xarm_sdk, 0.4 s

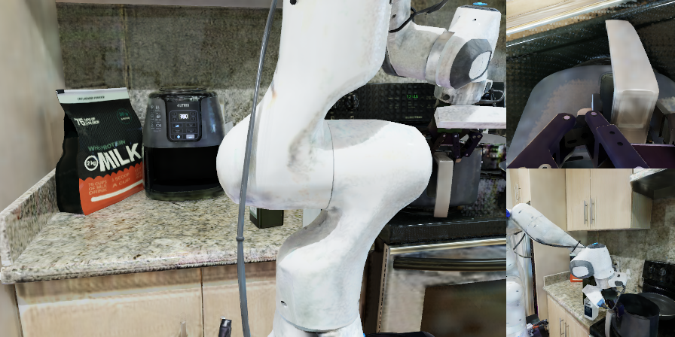R 373 -390 174, 30 -7 -95, 24 97 0, 48. Camera -454 139 398, 96 -11 -25, -12 -99 0
arm.set_servo_cartesian([372.7, -389.7, 173.7, 179.9, 17.7, 166.0])
arm.set_gripper_position(460)

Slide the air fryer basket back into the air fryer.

arm.set_servo_cartesian([376.3, -391.6, 173.4, 179.9, 17.7, 166.3])
